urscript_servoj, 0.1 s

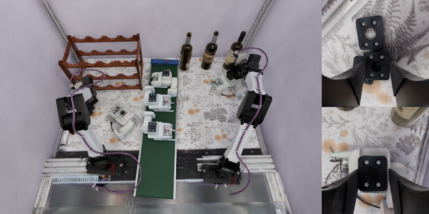R joints -15 132 113 -28 -24 -24, 583 -399 109, 72 24 -66, 32 -95 0, 50. L joints 18 108 63 -23 -29 -30, 340 489 24, 18 56 -81, 83 -53 -18, 43. Camera -166 -5 987, 48 4 -88, 7 -100 0
servoj([-0.2629, 2.3101, 1.9768, -0.4817, -0.4270, -0.4121]) # right
rq_move(108) # right
servoj([0.3224, 1.8771, 1.1077, -0.4050, -0.4976, -0.5233]) # left
rq_move(131) # left

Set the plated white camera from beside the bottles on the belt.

servoj([-0.2638, 2.3021, 1.9834, -0.4953, -0.4324, -0.4077]) # right
rq_move(232) # right
servoj([0.3199, 1.8823, 1.1235, -0.4236, -0.4949, -0.5254]) # left
rq_move(255) # left
